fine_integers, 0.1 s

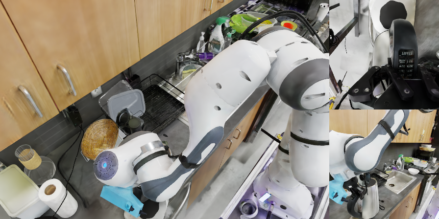R 376 317 231, 5 -38 -92, 98 19 -3, 41. Camera 86 558 1052, 42 -50 -76, -76 -64 0
37614,31740,23050,17996,21841,-3880,4135

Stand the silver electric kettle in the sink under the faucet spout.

36387,21397,24749,17079,22373,-3388,1029
